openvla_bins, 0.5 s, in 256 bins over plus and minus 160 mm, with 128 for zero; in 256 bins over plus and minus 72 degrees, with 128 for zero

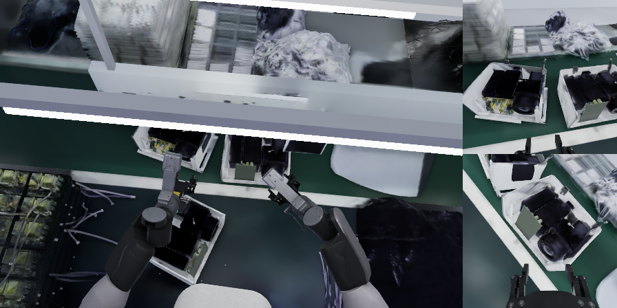R 150 96 1208, -29 -30 91, 71 -70 -1, 60. L -142 71 1186, 17 -41 90, 98 19 -10, 40. Camera 1291, 2 -44 -90

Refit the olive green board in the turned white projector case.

100 118 141 112 138 98 192 110 131 116 128 129 130 147
